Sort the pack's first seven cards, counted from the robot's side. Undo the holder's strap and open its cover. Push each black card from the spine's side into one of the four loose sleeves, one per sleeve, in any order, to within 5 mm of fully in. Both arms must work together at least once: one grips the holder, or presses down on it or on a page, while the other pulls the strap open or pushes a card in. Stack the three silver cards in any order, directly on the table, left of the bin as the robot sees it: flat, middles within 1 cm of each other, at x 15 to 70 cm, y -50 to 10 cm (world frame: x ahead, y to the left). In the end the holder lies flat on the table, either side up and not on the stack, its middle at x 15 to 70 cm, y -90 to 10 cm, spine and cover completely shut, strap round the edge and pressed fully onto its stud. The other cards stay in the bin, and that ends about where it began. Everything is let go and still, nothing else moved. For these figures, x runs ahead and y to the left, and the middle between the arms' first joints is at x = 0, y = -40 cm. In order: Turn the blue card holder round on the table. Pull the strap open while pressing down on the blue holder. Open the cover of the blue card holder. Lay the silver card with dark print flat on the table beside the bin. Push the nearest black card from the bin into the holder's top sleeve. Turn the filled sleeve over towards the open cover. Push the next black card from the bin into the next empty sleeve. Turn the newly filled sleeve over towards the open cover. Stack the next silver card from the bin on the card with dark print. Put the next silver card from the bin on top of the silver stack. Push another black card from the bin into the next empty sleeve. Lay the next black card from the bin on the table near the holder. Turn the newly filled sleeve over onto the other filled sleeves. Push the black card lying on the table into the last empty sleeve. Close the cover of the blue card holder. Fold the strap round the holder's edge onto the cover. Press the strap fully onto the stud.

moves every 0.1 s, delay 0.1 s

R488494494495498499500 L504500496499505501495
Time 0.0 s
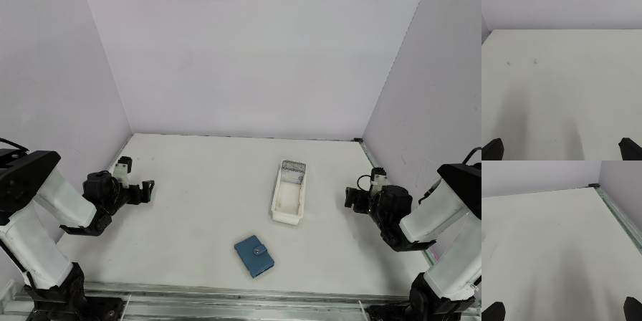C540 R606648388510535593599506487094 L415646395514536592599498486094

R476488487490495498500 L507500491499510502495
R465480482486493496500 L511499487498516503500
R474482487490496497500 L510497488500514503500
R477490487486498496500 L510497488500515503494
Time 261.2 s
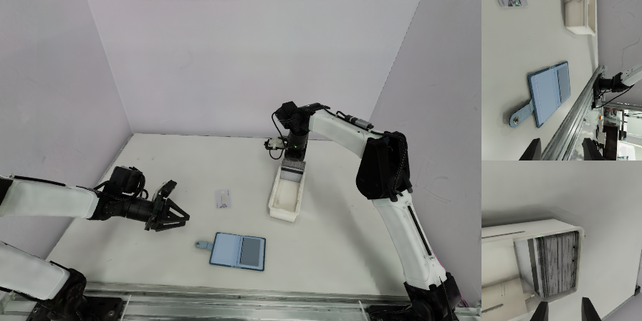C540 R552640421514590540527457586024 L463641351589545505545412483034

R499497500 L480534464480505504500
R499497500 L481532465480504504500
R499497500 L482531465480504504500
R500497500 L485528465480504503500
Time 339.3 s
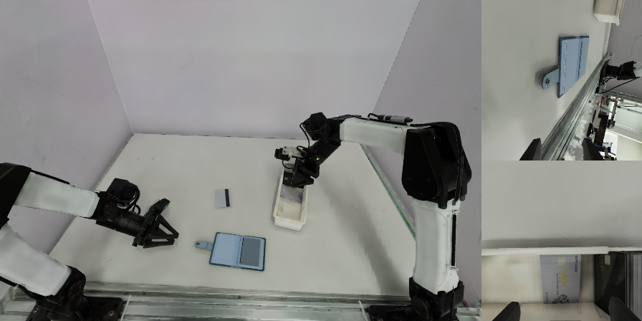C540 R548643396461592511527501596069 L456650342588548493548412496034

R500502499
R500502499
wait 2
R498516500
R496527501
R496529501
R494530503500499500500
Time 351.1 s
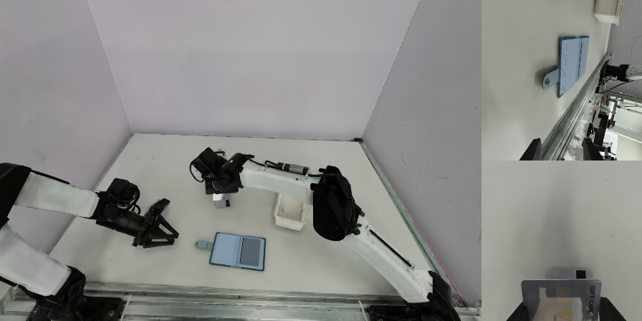C540 R485652395489576564599503513052 L456650342588548493548412496034

R503509498504502495500
R502508498504502496500
R502508498504502496500
R502509498503501496500
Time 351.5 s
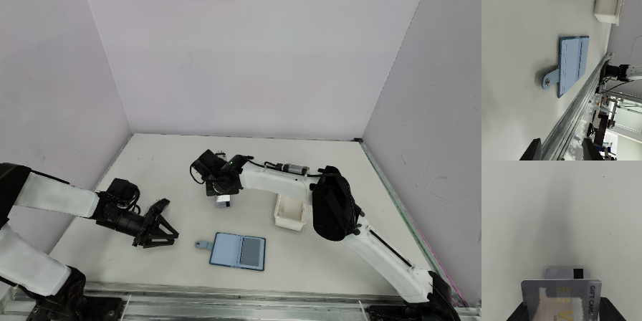C540 R485652395490575566599502513052 L456650342588548493548412496034

R503508499502501496500
R503506501
R503504502
R502501501
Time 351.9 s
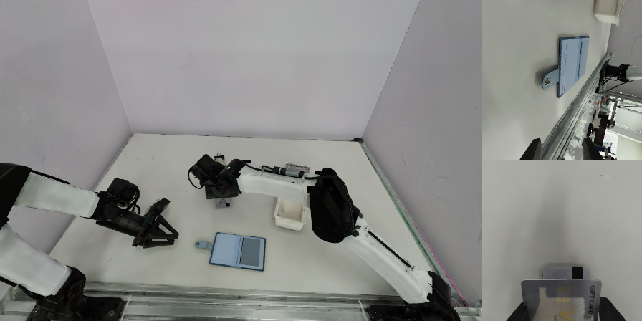C540 R486654395493574567599498512052 L456650342588548493548412496034

R500498501
R500497501
R500497501
R500497501
R500497501
R500497501
R500497500
R500497501
R500497500
R500497500
R499497500
R499497500
R499497500
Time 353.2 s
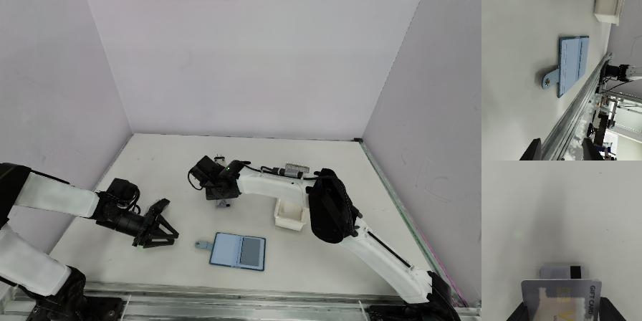C540 R486654394494574567599498512052 L456650342588548493548412496034

R498497500
R499498500
R499498500
hold
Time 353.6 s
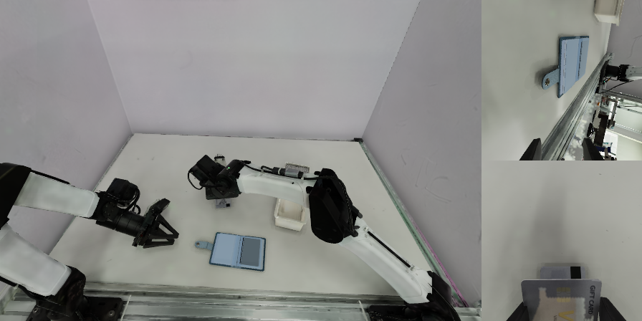C540 R486654395494574567599498512052 L456650342588548493548412496034

hold
R501503500500501501500
R503508499
R503511499500501501506
R503513499
R500507500500501502508
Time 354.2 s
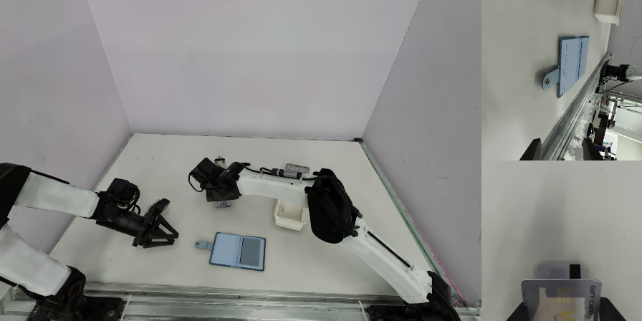C540 R487658394495575566599497512053 L456650342588548493548412496034

R498503501501501503500
R499505502
R500507502
R501510503
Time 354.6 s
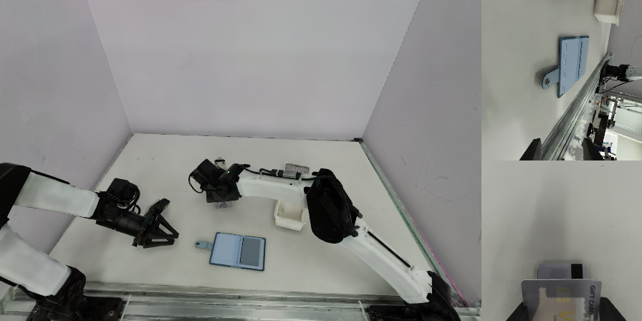C540 R486657395493574567599498512053 L456650342588548493548412496034

R501513503
R502513502
R503513502
R503514501
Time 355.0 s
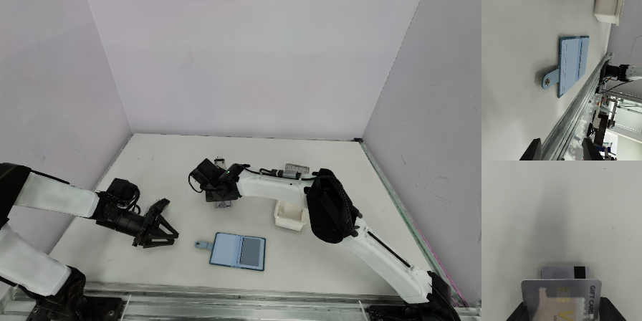C540 R485657395492573568599500512053 L456650342588548493548412496034

R504514501
R504514501
R504513501
R504511501
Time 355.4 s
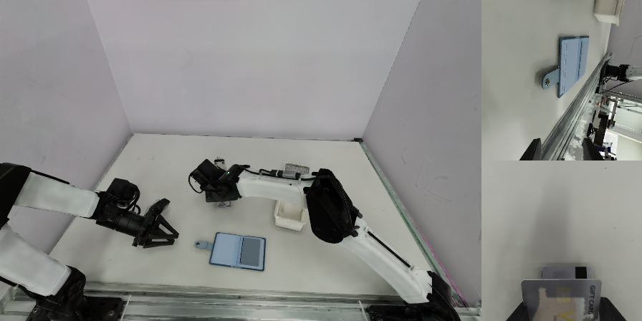C540 R485658395492573568599500512053 L456650342588548493548412496034

R504511500
R504511499
R504510499
R504510499
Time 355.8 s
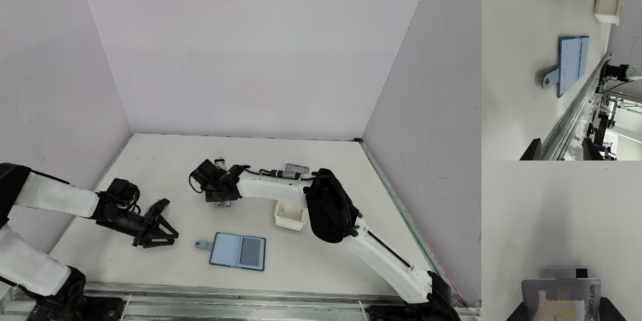C540 R485658395492573568599501512053 L456650342588548493548412496034

R504509498
R504509498
R504508498
R504507498498500498500
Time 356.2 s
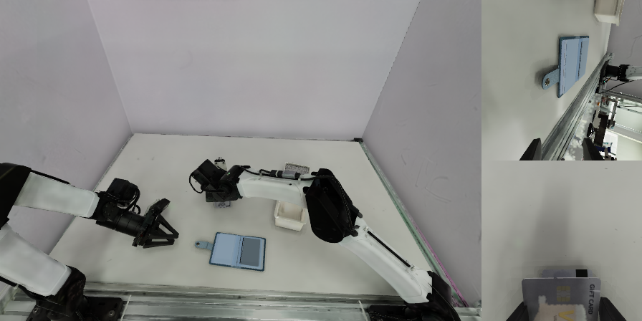C540 R485658396491573568599501511053 L456650342588548493548412496034

R504507497498500497500
R503505497498500497500
R502503497
R501500497
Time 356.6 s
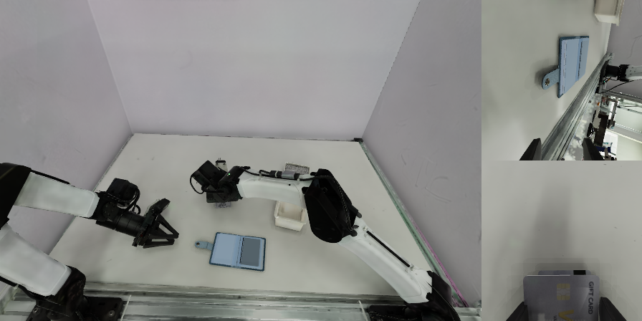C540 R486660396493573568599501510053 L456650342588548493548412496034

R500498497
R499495498
R498495498
R496493500
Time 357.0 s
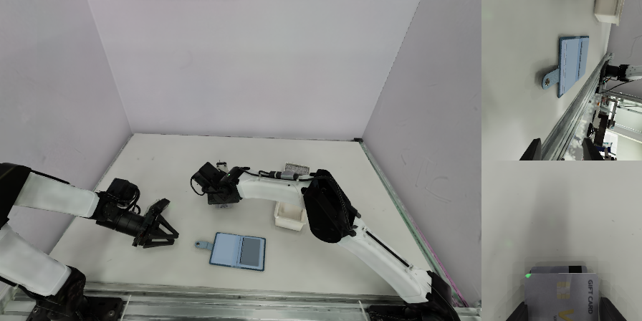C540 R488662395495575565599498510053 L456650342588548493548412496034

R494492502502499502500
R493491503503499503500
R494490503503499503500
R494490503503499503500
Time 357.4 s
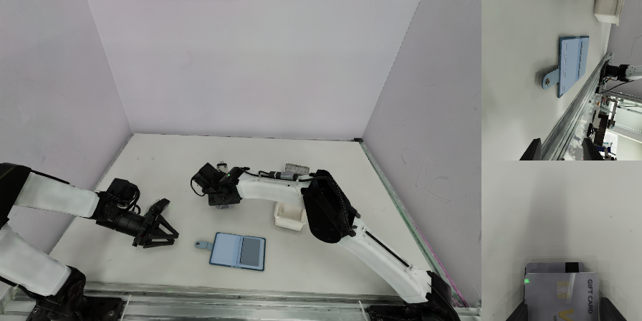C540 R488663395496576565599497510053 L456650342588548493548412496034

R494488504503500503500
R493485505503500503500
R492485507503500503500
R490485508502500503500
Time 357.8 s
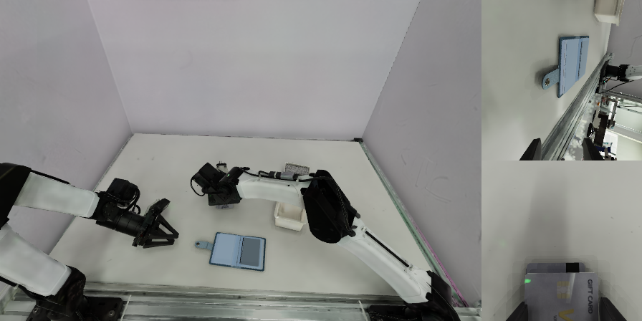C540 R487662395495575565599497511053 L456650342588548493548412496034

R493487507502501503500
R495491504
R499493502
R498492502
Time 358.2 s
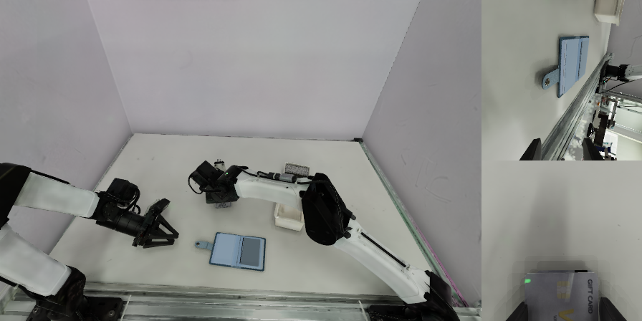C540 R486662396495575566599497511053 L456650342588548493548412496034

R498491502
R497491502
R497490502
R497490503
R497490503
R497491502
R499494501
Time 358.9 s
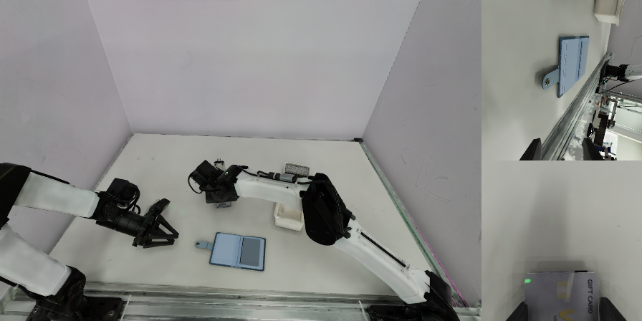C540 R485660396494575566599498511053 L456650342588548493548412496034

R500496501
R500497501
R500497501
R500497500
R500497501
R500497501
R500497501
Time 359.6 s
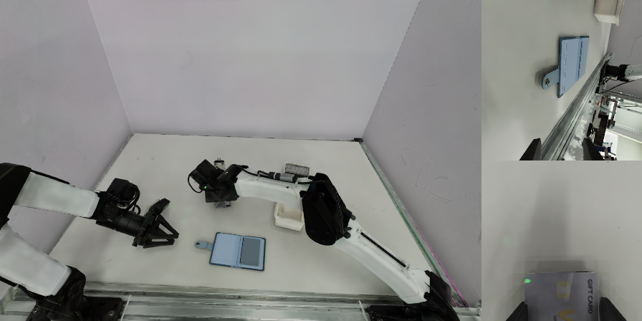C540 R485660397494574566599499510053 L456650342588548493548412496034

R500497500
R500497500
R500498501
R500498501
R500498500
R500498500
R501498500
R501498500
R501498500
R500496500
R499495501
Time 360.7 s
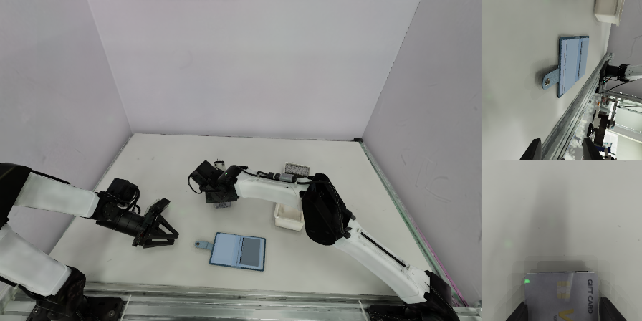C540 R485661396494575566599498510053 L456650342588548493548412496034

R499495501
R500496500
R501498500
R502499499
R502501499
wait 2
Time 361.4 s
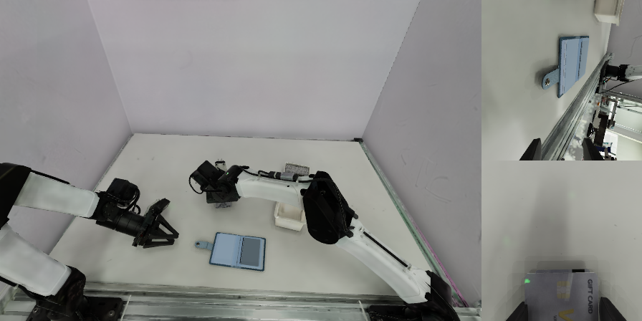C540 R486661396494574566599499510053 L456650342588548493548412496034

hold
hold
hold
hold
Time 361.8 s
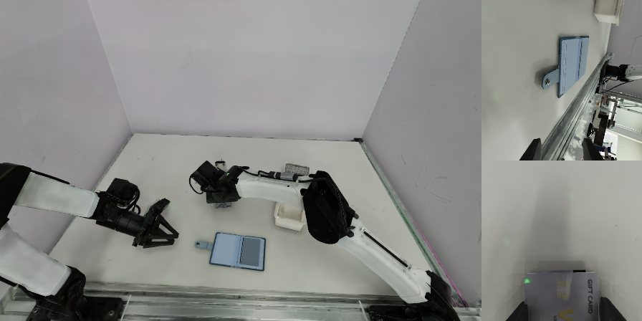C540 R486661396494574567599499510053 L456650342588548493548412496034

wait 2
R501502500
R501503500
R501504500
R500503500
R500503500
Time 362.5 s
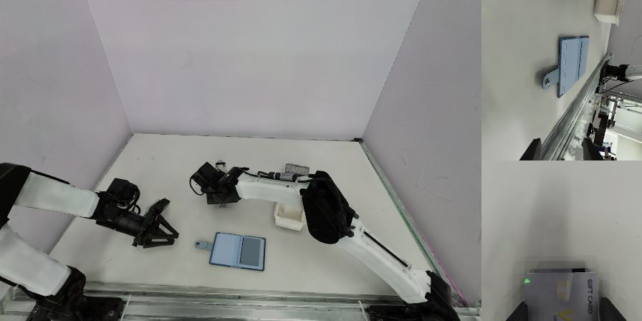C540 R486662396494574567599499510053 L456650342588548493548412496034

R500504500
R500504500
R500504499
R500504499
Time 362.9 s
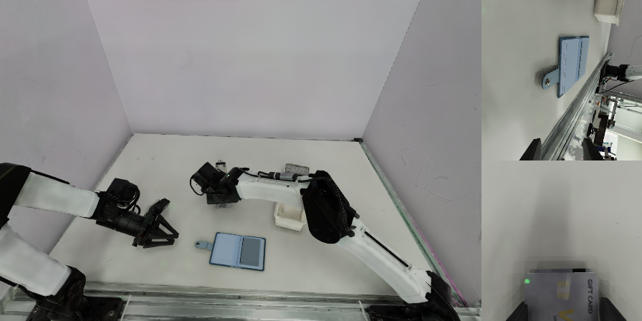C540 R486662396493574567599500510053 L456650342588548493548412496034

R500504499
R501504499
R501504500
R501504500
R501503499
R501504499
R500503499
R501503499
R501503499
R501503499
R501503499
R501503499
R501503499
R501503499
R501503499
R501503499
R501503499
R501503499
R501502499
R501502499
R501503499
R501502499
R501501499500499499514
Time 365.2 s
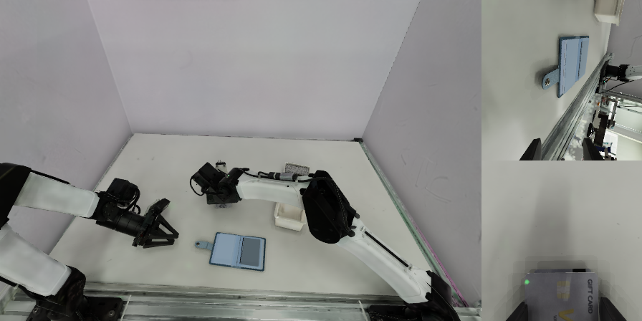C540 R486662396493574567599500510053 L456650342588548493548412496034

R500500499499499499507
R500498500500499500516
R497492502501500501508
R496492502501499501508
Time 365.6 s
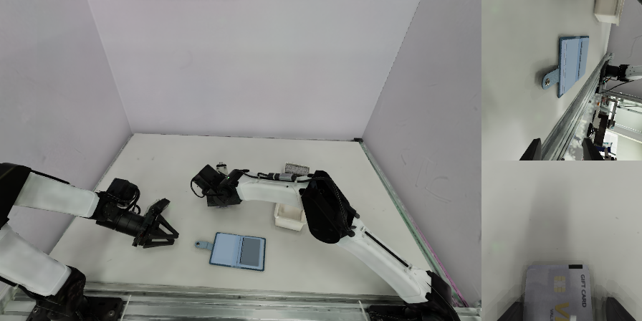C540 R487664396495574567599498510071 L456650342588548493548412496034

R496492502
R496492502
R496492502
R496491501
R496490502
R496482499
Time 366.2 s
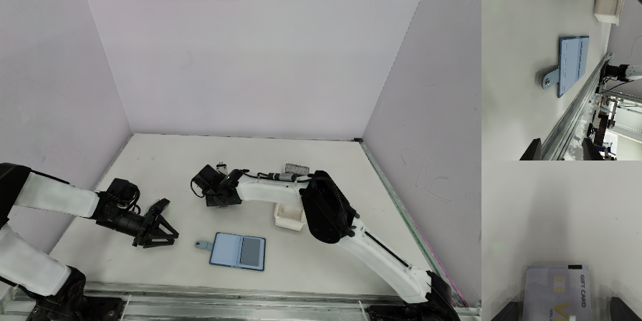C540 R487664395495575566599497511071 L456650342588548493548412496034

R497475496
R500461490501500503494
R505445487501501504494
R514441496500495499491
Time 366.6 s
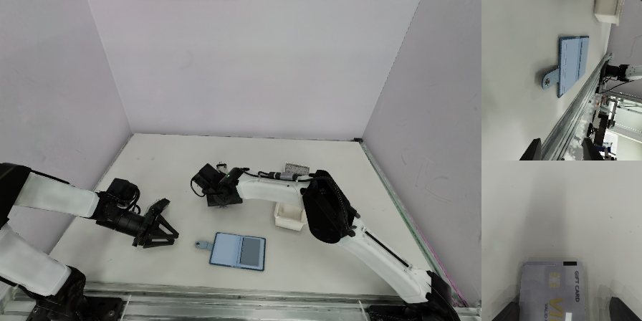C540 R489660394497576565599495511066 L456650342588548493548412496034

R522448506498489494495
R533465512496485489492
R543484514493482484495
R541496512493486485500
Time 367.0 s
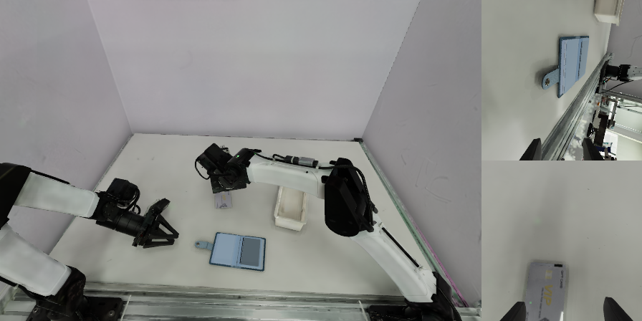C540 R498645397495578563596487524057 L456650342588548493548412496034

R539493511494485486494
R535487508495483488494
R528487505495484490500
R530483507496483490495
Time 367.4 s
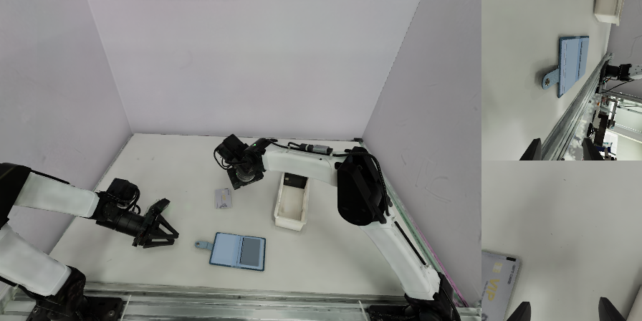C540 R508644400498582557589476538051 L456650342588548493548412496034

R535483512496483489495
R531489508496485490500
R535490509495484489494
R536490509494483488495
